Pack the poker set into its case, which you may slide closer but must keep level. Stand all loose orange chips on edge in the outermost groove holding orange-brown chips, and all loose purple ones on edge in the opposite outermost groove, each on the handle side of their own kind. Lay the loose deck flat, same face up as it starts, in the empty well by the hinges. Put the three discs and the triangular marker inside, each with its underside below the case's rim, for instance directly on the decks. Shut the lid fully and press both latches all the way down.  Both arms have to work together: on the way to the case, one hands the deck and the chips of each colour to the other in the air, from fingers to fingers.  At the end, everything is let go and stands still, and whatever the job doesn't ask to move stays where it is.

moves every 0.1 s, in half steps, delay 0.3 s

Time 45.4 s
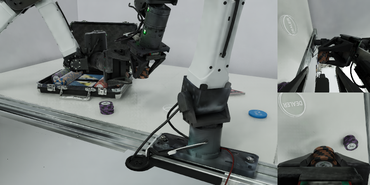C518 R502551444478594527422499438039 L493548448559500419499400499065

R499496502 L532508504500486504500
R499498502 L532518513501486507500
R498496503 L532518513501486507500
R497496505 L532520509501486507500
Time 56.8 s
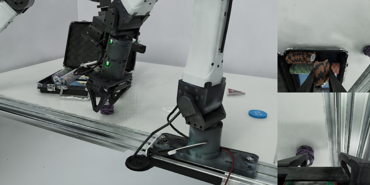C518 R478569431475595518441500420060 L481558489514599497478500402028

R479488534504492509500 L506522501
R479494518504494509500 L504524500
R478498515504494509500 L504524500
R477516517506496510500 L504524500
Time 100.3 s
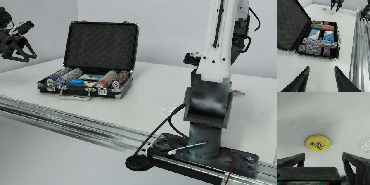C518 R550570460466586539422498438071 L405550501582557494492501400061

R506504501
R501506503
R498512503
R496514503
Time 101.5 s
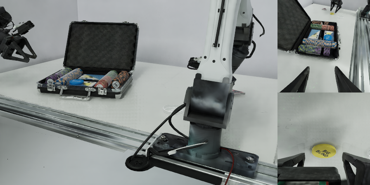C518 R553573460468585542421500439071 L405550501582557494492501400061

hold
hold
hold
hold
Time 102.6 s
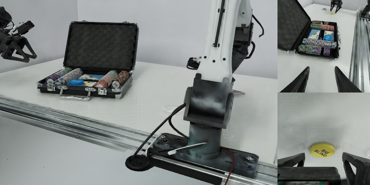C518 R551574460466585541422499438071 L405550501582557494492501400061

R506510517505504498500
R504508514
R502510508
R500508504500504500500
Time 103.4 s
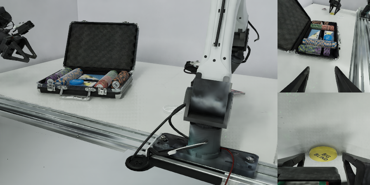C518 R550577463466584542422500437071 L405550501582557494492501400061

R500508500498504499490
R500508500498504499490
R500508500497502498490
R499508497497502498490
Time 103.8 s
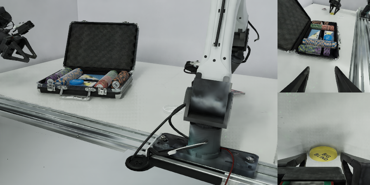C518 R550577463466584542422500437059 L405550501582557494492501400061

R499508497497500498490
R500508496497500498490
R501508494497500498495
R501508494497500498495
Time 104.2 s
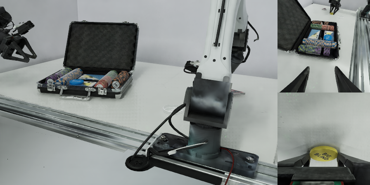C518 R550577464466584543421499438050 L405550501582557494492501400061

R502502497498500499495
R501494498499500497505
R501480498
R501466498
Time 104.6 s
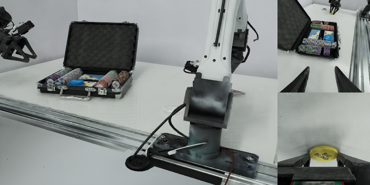C518 R550577464466584543421500438050 L405550501582557494492501400061

R501458498
R501448498
R475440511506496506500
R449432529513492510500
R434426543520488513500
R424420554525488516500
R420416561529488521500
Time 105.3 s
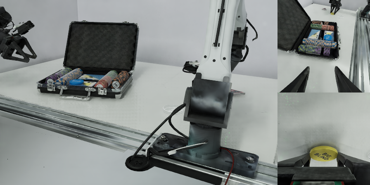C518 R547576462465586538422496437050 L405550501582557494492501400061

R416412568533488523500
R435416562534490521500
R434414564534490521500
R433412566534490521500
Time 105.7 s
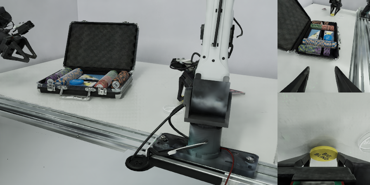C518 R536575465459584537426494433050 L405550501582557494492501400061

R418410569535488524500
R431414562532488520500
R430416564530488519500
R429420566527486517500
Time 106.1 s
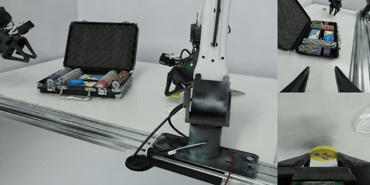C518 R524572470451578539431493428050 L405550501582557494492501400061

R413422568527484517500
R429432557523486515500
R428442551517484514500
R428444551515484511500
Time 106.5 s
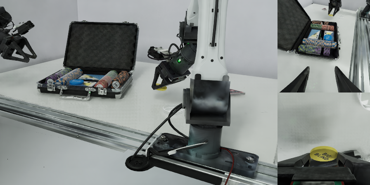C518 R515567475447574541434495425050 L405550501582557494492501400061

R414442559516480509500
R428446547514484508500
R432454540509484505500
R434458541504484500500
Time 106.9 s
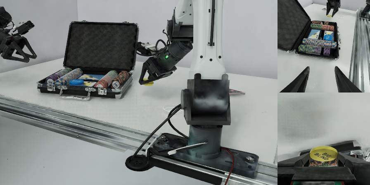C518 R502565482441571540442497419050 L405550501582557494492501400061

R421460547505482496500
R434462536505484496500
R436468528502484492500
R438472529499484490500
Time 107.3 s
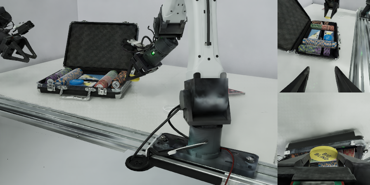C518 R491563487439571535449498414050 L405550501582557494492501400061

R426470541499480486500
R439470530501482489500
R440474521499480486500
R444476519497480485500
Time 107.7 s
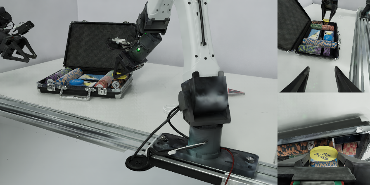C518 R481563491440574529455498411050 L405550501582557494492501400061

R435474530498478483500
R442474522499480486500
R454482509495482488500
R470486504496486491500
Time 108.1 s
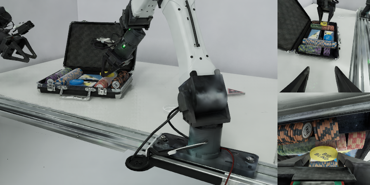C518 R468563497444580522464500407050 L405550501582557494492501400061

R477484508498488492500
R481482505499488493500
R481478505500488496500
R484474505503490499500
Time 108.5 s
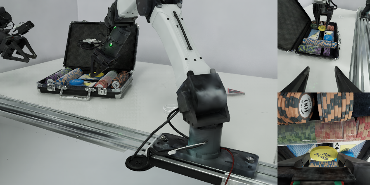C518 R461565499448584515471499404050 L405550501582557494492501400061

R491476504503492502500
R496480503503494502500
R497480505505494503500
R496478507507494504500
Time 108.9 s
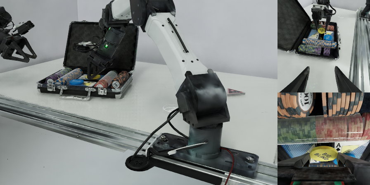C518 R459567499451586512474498404050 L405550501582557494492501400061

R496474507507494504500
R495472509506494506500
R495470509506496506500
R493470508506496506500
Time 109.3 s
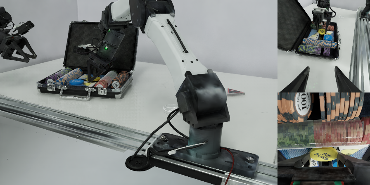C518 R459569499452587511474498403050 L405550501582557494492501400061

R493468508508496507500
R495468509508496507500
R493470508506496506500
R493470508506496506500
R494472506506496506500
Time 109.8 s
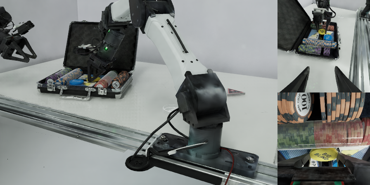C518 R459569499452587511474498403050 L405550501582557494492501400061

R497482501
R499490497
R501490498
R501490498
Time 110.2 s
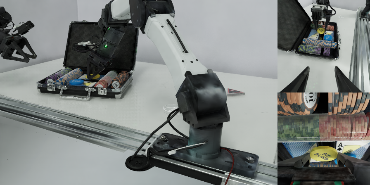C518 R458567500451586513476501403050 L405550501582557494492501400061

R503492499
R503492499
R504492500
R504492500
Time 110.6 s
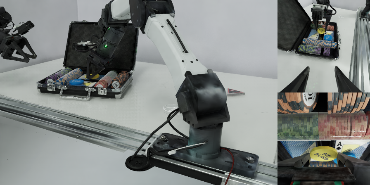C518 R458567500449585512477500403050 L405550501582557494492501400061

R504494500
R503494499
R503492499
R501494498
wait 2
R500504500
R502504501
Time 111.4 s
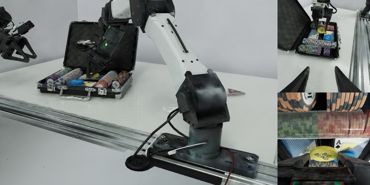C518 R458565500449585512477500403050 L405550501582557494492501400061

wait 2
R500506500
R502510501
R504516500
R503518502
R503518504
R500512509
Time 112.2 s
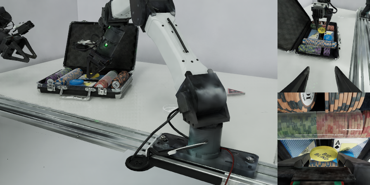C518 R458566499450586511477499403050 L405550501582557494492501400061

R499508513505502503500
R499504513505502503500
R500504512
R501504510
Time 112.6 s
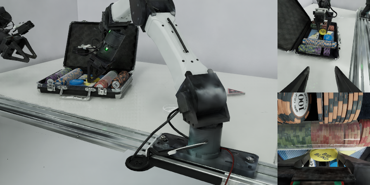C518 R459569498450586510477498403050 L405550501582557494492501400061

R501504510503502502514
R500504509504502500510
R501504510503502499507
R502504508
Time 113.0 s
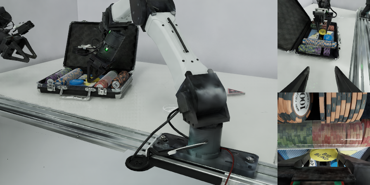C518 R458569498449586511477499403052 L405550501582557494492501400061

R503504506
R503504506
R502504505
R502498505
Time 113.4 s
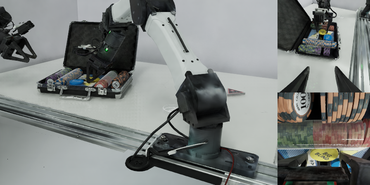C518 R458569498449585511477499403060 L405550501582557494492501400061

R502494505
R501480503
R501470503
R501462498
R503456495
R505460491
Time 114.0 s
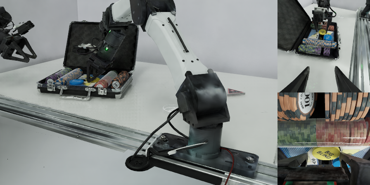C518 R458568499449585513477501403060 L405550501582557494492501400061

R506464490
R537476484493500496520
R566484480492498493520
R587490476491498492513
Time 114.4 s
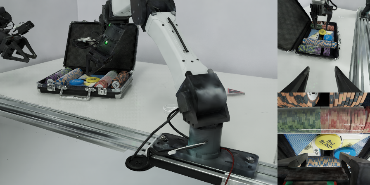C518 R458562500449585514477502403060 L405550501582557494492501400061

R598488472491496491500
R595486470491494491500
R589490465491492491500
R561494465492492493500
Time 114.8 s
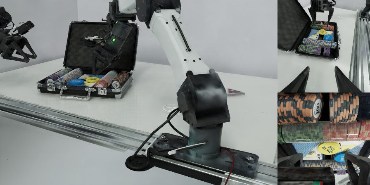C518 R469562500452587512474499403080 L405550501582557494492501400061

R563498462491492492500
R568498465491490492500
R582498461490490490500
R565496466491492492500
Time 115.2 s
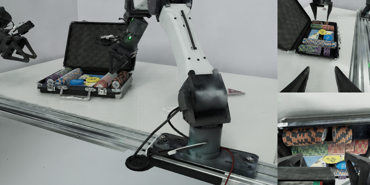C518 R482561498454588511474498404080 L405550501582557494492501400061

R572496465491494492500
R573496463491494492500
R584500457489492491500
R564498460491492492500
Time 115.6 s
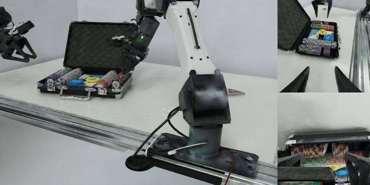C518 R494561497457590509474497403080 L405550501582557494492501400061

R569498463491496492500
R571500460491496492500
R579500457491498492500
R561498461490496494500
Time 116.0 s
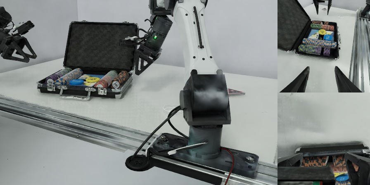C518 R505561495459591507474496404080 L405550501582557494492501400061

R567498462491500495500
R569500463491500495500
R579500457491502495500
R559498464493500496500
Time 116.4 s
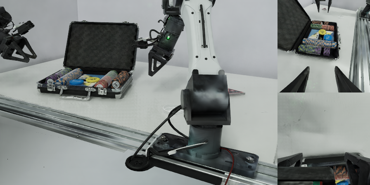C518 R516561493461592507472496404080 L405550501582557494492501400061

R564498463493504496500
R564500463493504496500
R573502460492506498500
R556502465494504499500
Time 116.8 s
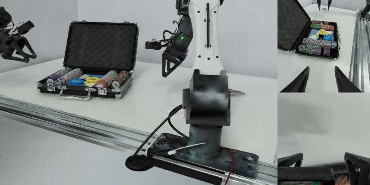C518 R529561491464593509467496406080 L405550501582557494492501400061

R563502465496508500500
R564504463496508500500
R572502465497510501500
R555500476500508500500
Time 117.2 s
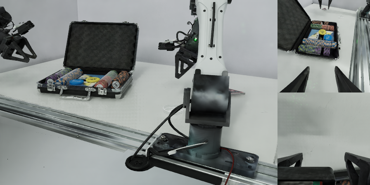C518 R540562487465593510461495408080 L405550501582557494492501400061

R560502474500510500500
R560502474502512501500
R568502474502516501500
R552502477502512501500
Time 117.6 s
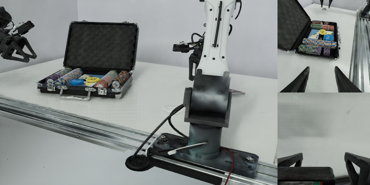C518 R552563484466593513453495412080 L405550501582557494492501400061

R558502478503514504500
R558502478503514504500
R567504478504516505500
R548504479502512505500
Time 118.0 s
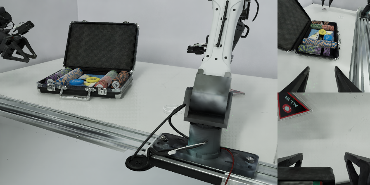C518 R562564482468593518446497416080 L405550501582557494492501400061

R551506478503514506500
R547508481502514508500
R548510484504514509500
R544512483504514509500
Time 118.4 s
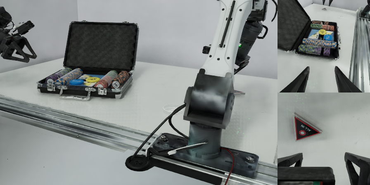C518 R575564479472593523437500422080 L405550501582557494492501400061

R535520490501512510500
R520528497501508510500
R510534503500506512500
R503538506500504512500
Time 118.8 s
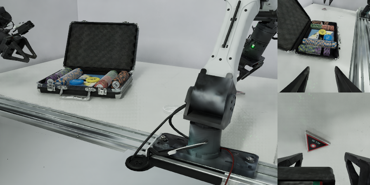C518 R585564476475592528430503429080 L405550501582557494492501400061

R500540504498504512500
R495542504498504512500
R488540505498502512500
R483542506498502512500
